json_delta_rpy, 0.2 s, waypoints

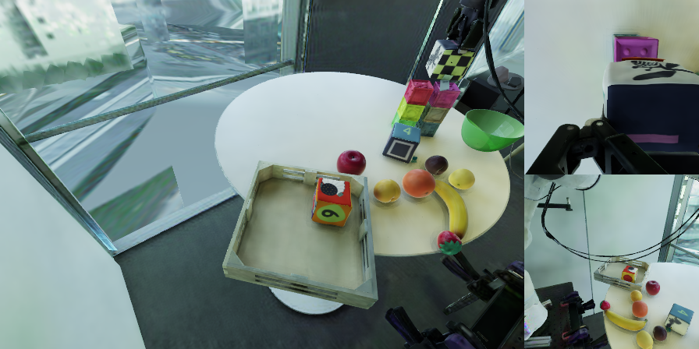R 627 -368 251, -1 1 -100, -72 70 1, 66. Camera 315 448 518, 58 -38 -72, -55 -84 0

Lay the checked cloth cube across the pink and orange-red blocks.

{"arm": {"position": {"x": 0.7, "y": -0.5, "z": -13.5}, "rotation": {"roll": -0.4, "pitch": -0.6, "yaw": 0.0}, "grip": 0.30}}
